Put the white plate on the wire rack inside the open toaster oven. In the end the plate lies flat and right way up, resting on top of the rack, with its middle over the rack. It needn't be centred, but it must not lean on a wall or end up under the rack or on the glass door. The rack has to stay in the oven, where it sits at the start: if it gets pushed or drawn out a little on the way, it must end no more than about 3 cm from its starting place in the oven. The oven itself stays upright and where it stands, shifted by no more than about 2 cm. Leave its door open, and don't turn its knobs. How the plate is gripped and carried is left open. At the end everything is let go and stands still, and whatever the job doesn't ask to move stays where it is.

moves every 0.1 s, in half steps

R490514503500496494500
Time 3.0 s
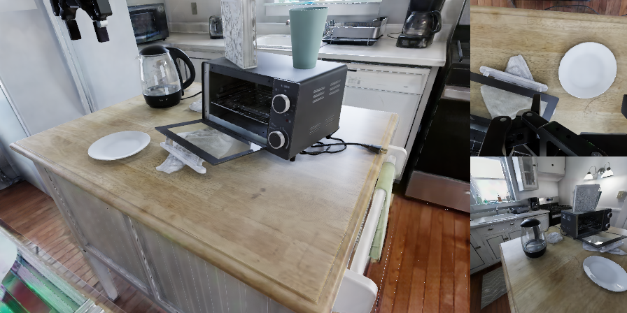C532 R422519398498600500414498550088e362436296

R481528504499492487500
R469552510498484476491
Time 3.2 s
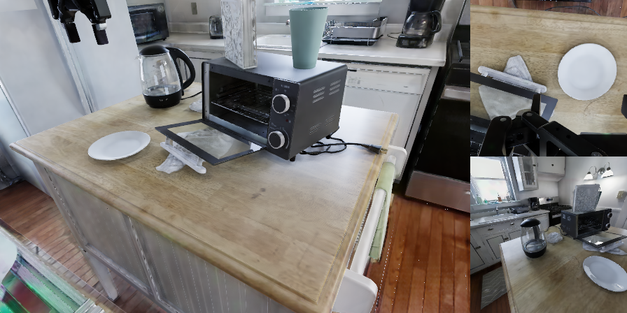C532 R421521398500600499412500548087e362436296

R460568510498480465491
R466556506499484468493
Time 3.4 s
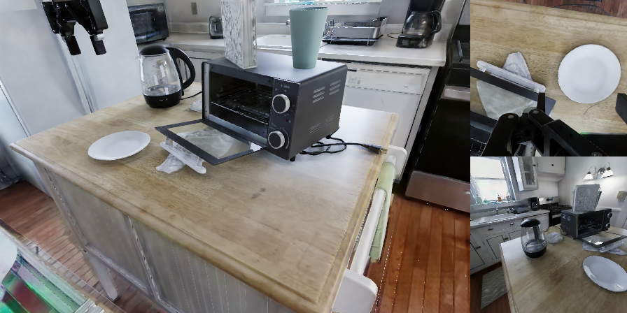C532 R418527400506600498410507543079e361437295

R463558503500482466494
R465560502501480462494
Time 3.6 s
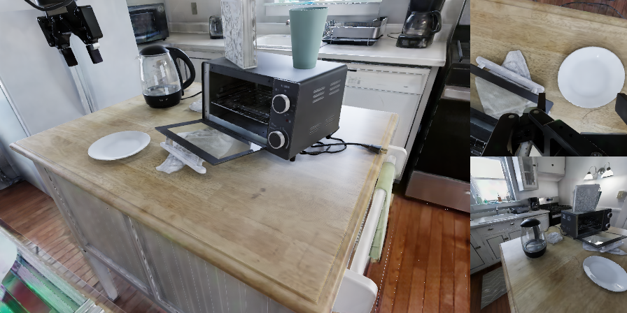C532 R414531400514599497409514538075e359437295

R474548501502484467495
R467556502503482465494
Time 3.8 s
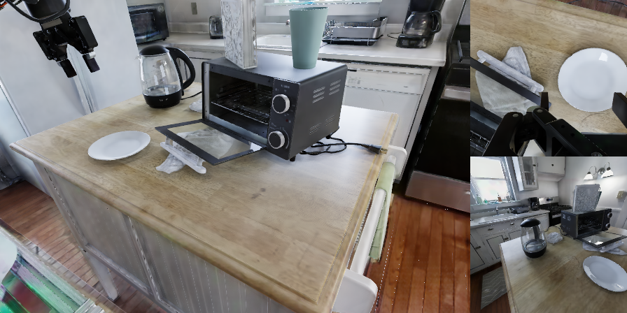C532 R412535401520598497408520535072e358438294

R466558504501480462494
R473548505502484467500
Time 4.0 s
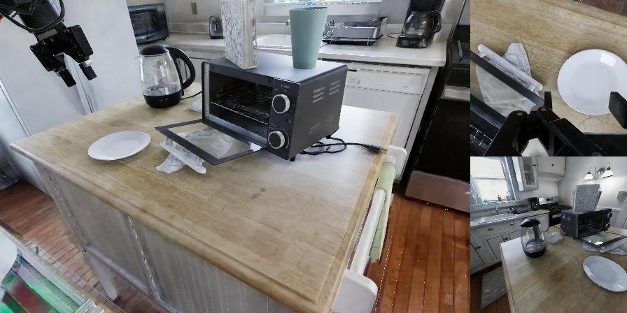C532 R408540401529596498409529529066e357438294

R468554505502482467494
R467558509503480465494
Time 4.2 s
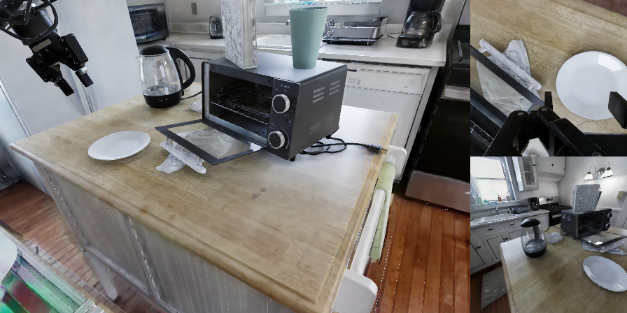C532 R406545402537593499410536524063e355439294

R473550509503484469495
R468558511501482468494
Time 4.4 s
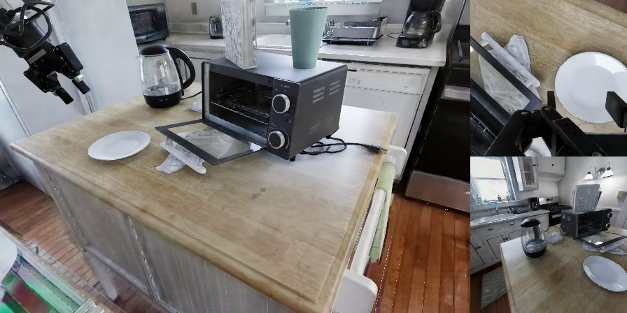C532 R403549402544590501412543520059e354439295

R465564514500480466494
R470556517500484472500
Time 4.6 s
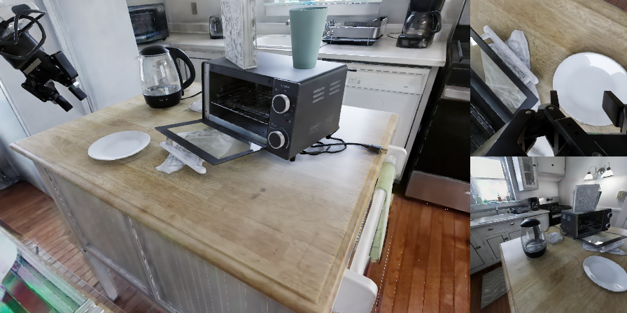C532 R400553402552586503415551515054e352439297

R466564517500482472494
R465568519499480470494
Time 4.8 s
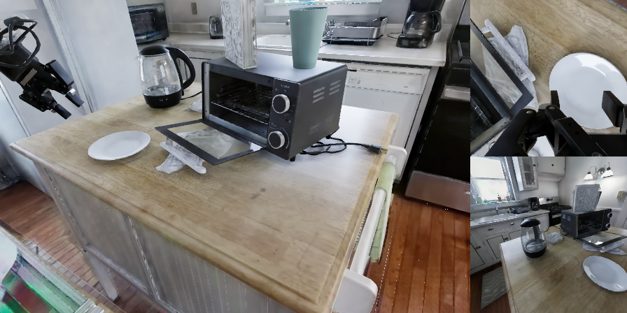C532 R397557403558581505419557511050e351438301

R471558519499484474500
R465566519499482474494
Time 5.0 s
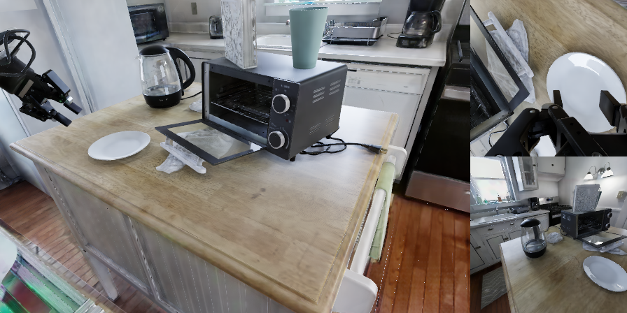C532 R395562403564576508423564506047e349438306

R459568523500480472494
R463558524500484478500e515484608
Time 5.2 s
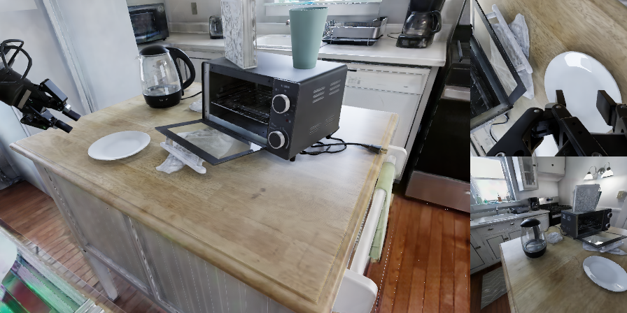C532 R393566404570570511429571502041e347437311

R454564525500484478495e540482637
R453566527498484478495
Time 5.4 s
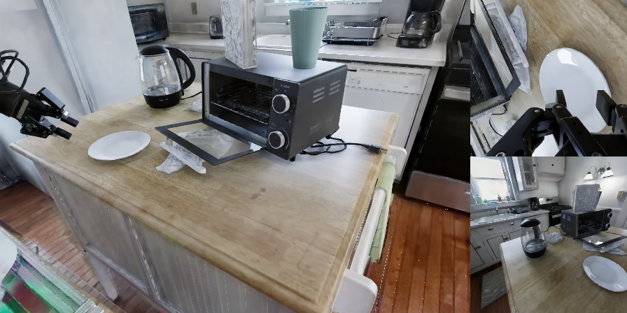C532 R390571404574565515434575497039e348437319

R456558526497488480500
R453556529499488480494e447532589
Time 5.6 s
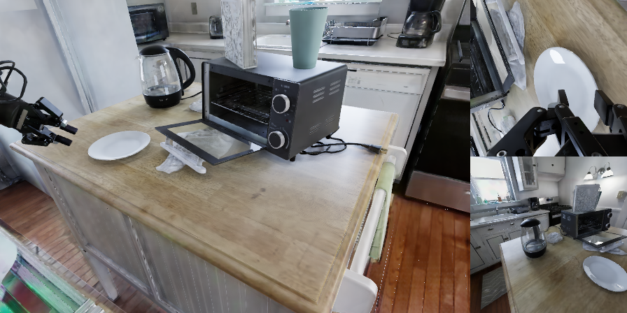C532 R387576404576562516438578494036e348437327

R455548530499488480494e404552551
R464540527500486477495e376566522
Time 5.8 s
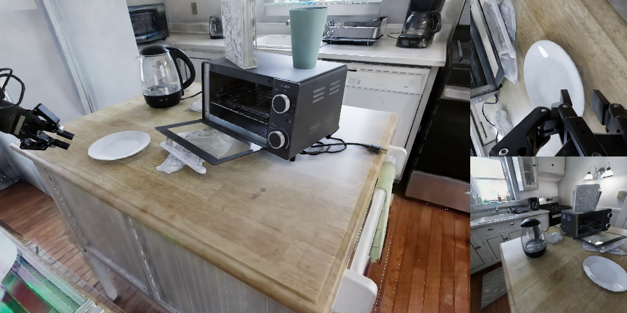C532 R383579406577561518439579491030e345439331

R479534522502488473500
R491528518503490475500
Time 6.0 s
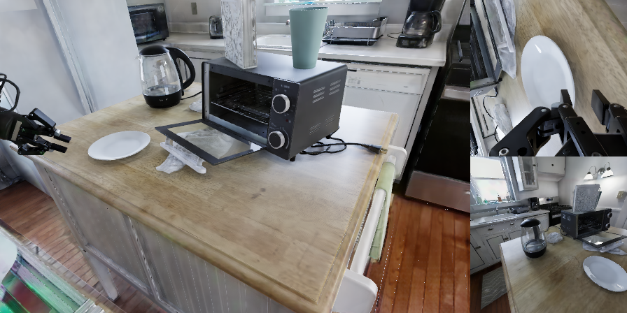C532 R381581406579558520443581489030e340441332

R495524519503492480500
R497522520504494484500
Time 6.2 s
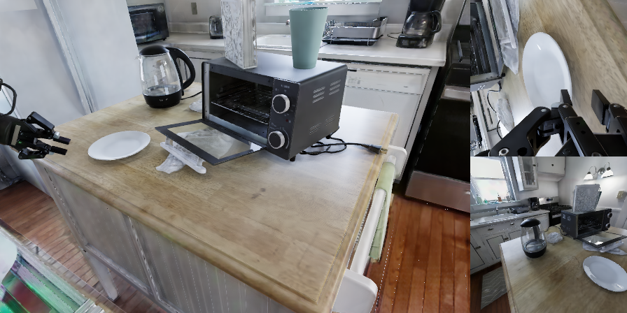C532 R380583406582553522449585487030e332446331

R495522519504496489500
R495522519504498491500
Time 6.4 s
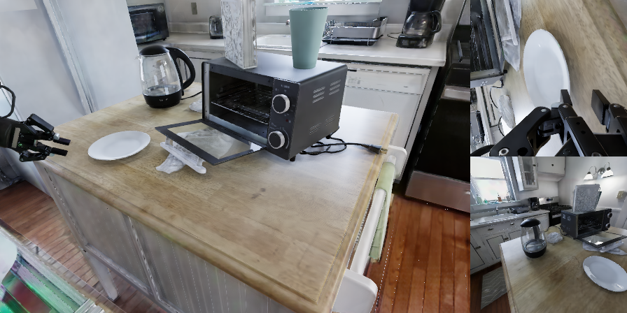C532 R379584407583550524452586486030e328448331

R494524517503498493500
R494522517503498493500
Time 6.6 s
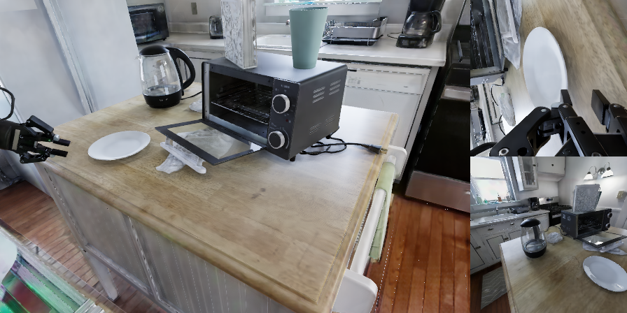C532 R379584407584549525453587486030e327450331

R497518514
R500514513
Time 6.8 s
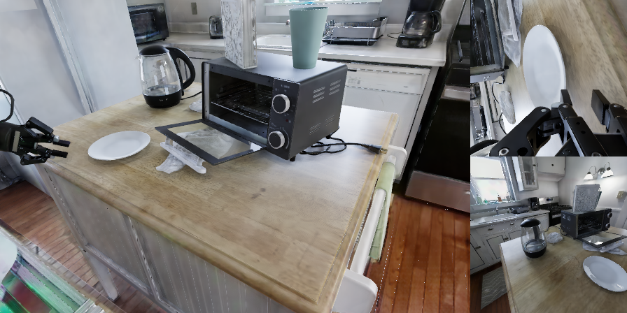C532 R378585408584547526455588485030e324451331

R500512511
R500510511
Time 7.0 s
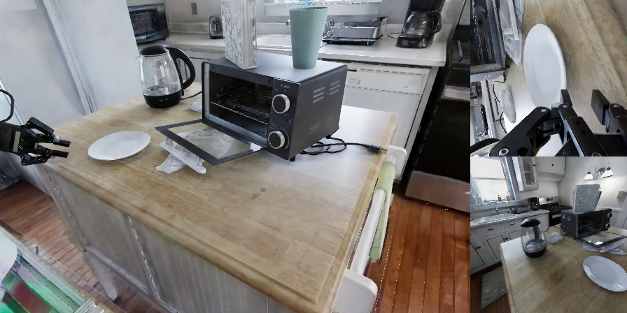C532 R378585408584547526456588485030e323452331

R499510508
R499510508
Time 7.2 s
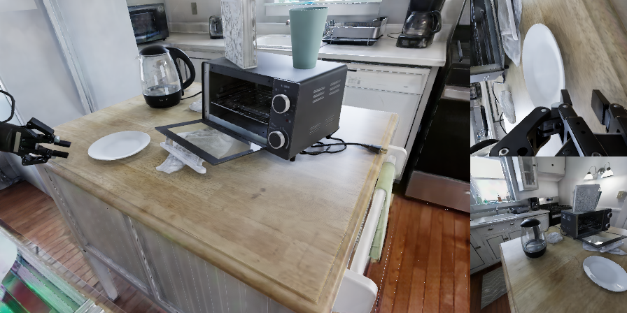C532 R378586408584547526455588486030e323453331

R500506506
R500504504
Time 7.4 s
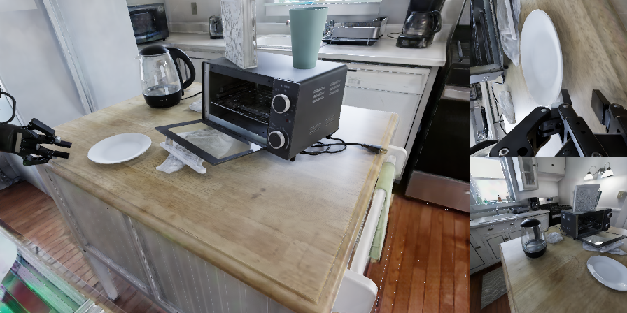C532 R378587409585547525455588487030e322454332

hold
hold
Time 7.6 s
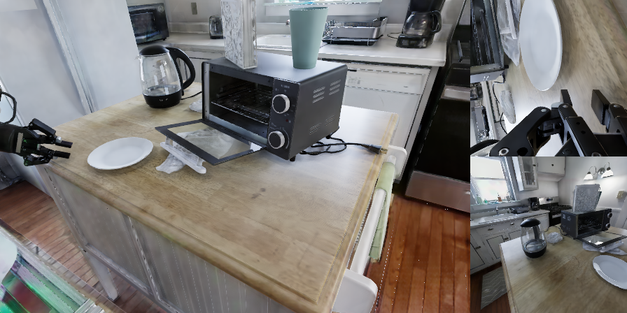C532 R379587409585547526455589487030e321454332

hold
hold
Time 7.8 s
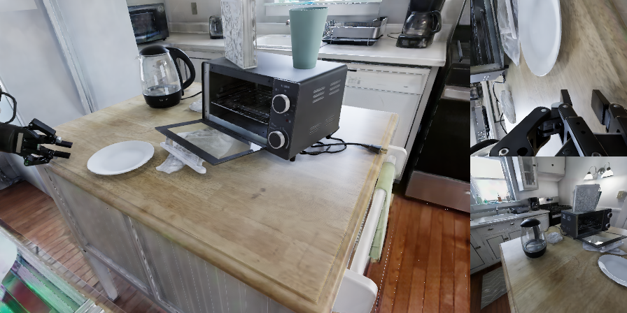C532 R379587409585546526455589487030e321454332

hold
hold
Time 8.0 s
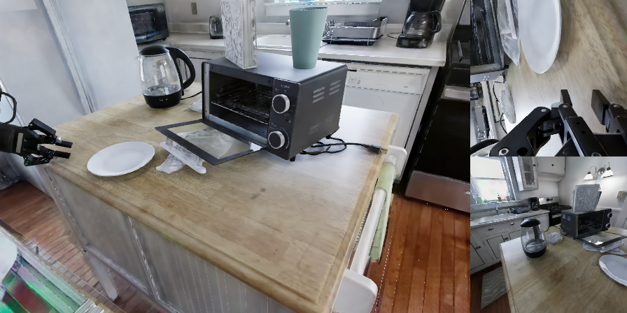C532 R379587409585546526455589487030e321454332

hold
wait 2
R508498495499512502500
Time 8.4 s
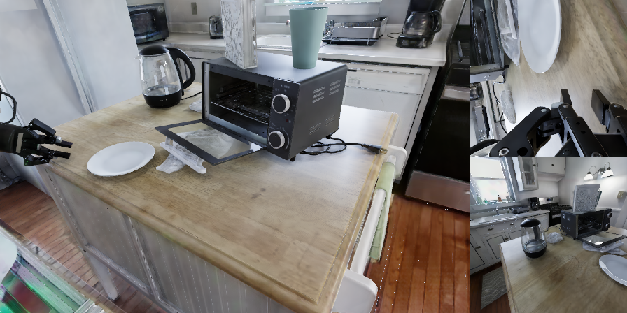C532 R379587409585547525455588487030e321454332

R516500491499522502500
R527498491498536499500
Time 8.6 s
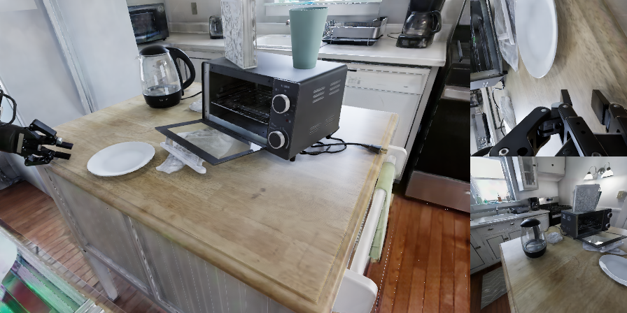C532 R379588408585548521453588491030e321455333

R538496491497544497500
R541492494495548496500
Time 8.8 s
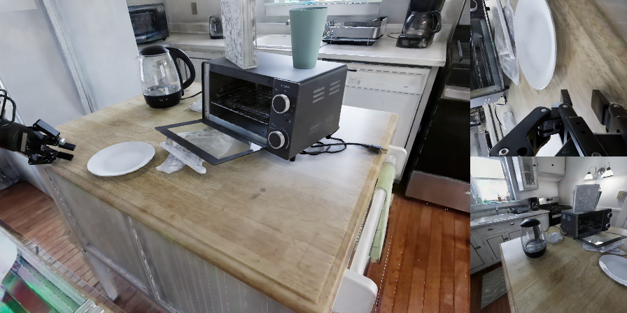C532 R381588408586548514452587495030e322455335

R543494495495550496500
R541494494493548495500
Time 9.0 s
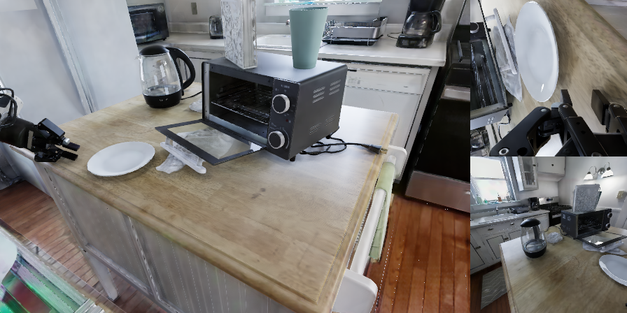C532 R385588407587549500451587504030e323456341

R537494493494544493500
R539496493494530493500e487528536
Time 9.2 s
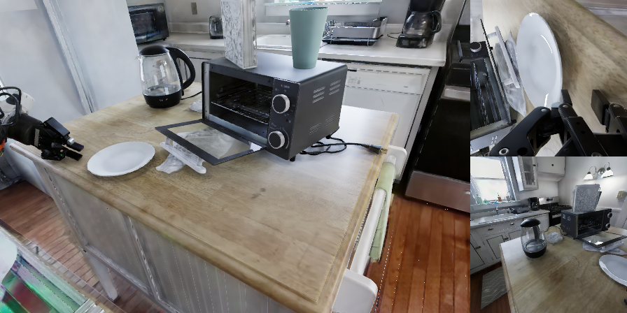C532 R388588406586550490451587509030e323457345

R541498492494516493500
R545500489492506493500
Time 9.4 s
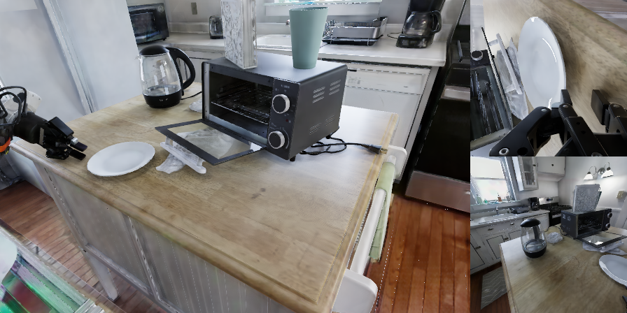C532 R389588406586550486451587511030e323457347

R547502488494502493500
R547504488493500495500
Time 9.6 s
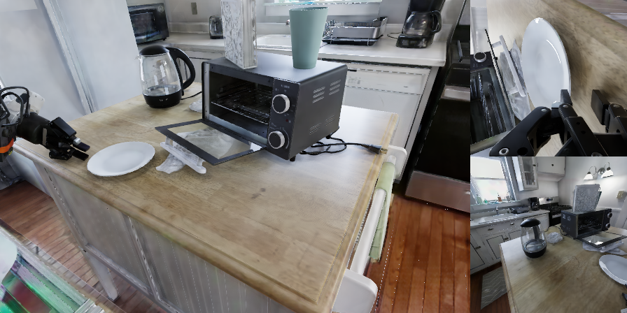C532 R392588406586548485453588511030e323458347

R547504488494498498500
R547506490
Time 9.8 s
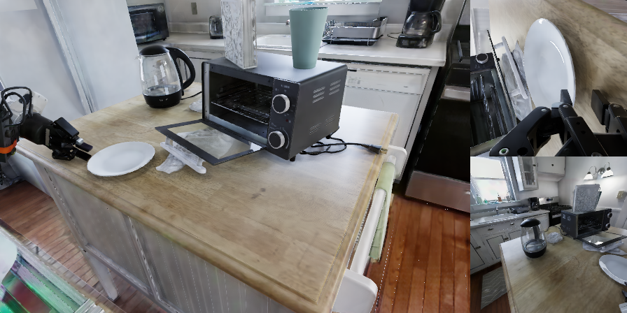C532 R394588405587547484454588511030e322459348

R548506491
R548508491
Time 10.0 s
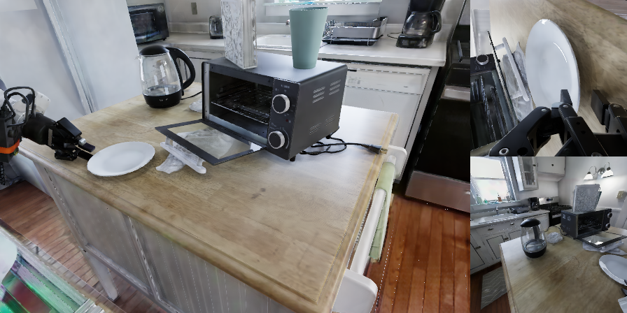C532 R396588405587547484454588511030e322459348

R548508492
R500500500500500500500
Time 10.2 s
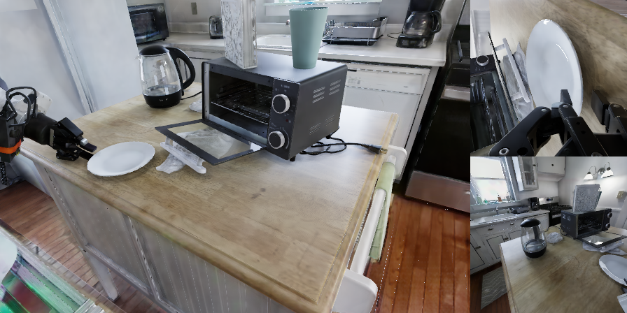C532 R397588404586547483454588511030e322459348

R500500500
hold
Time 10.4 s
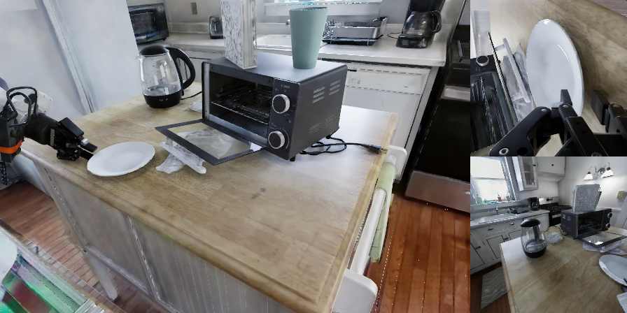C532 R397588404586547483454588511030e322459348

hold
R496496500498498499500
R496492500496494499500
R498492499496494499500
R501494498496494499500
R512498496496494499500
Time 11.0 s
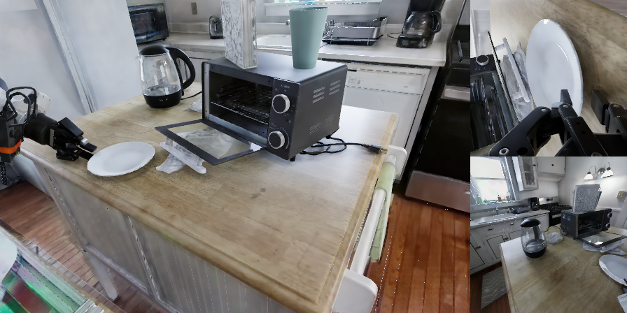C532 R397588404587547484454588511030e322459348

R526502493496496499500
R533504491496496499500
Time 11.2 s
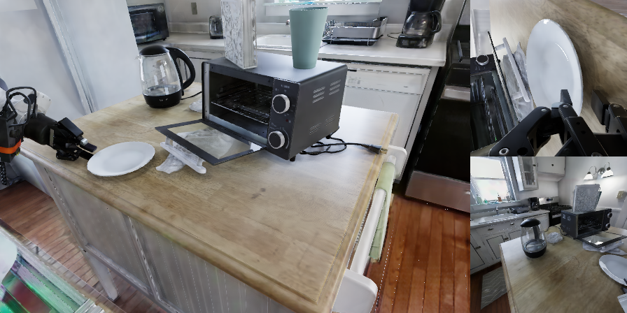C532 R397588404587547484454588511030e322459348

R542504490496496499500
R544504491496496499500
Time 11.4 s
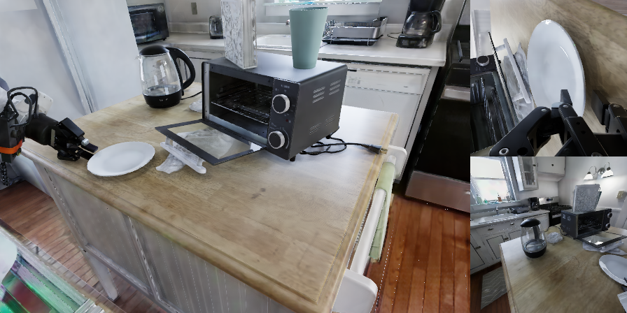C532 R399588404587547483454588511030e322459348

R546504492496496500500
R541504494496494500500
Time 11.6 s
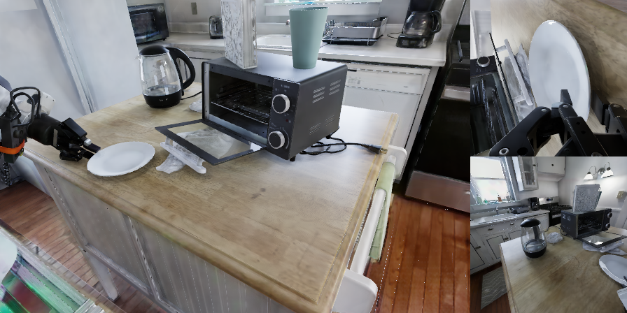C532 R400588403587547483454588511030e323459349

R536504494496494500500
R532504495496494500500
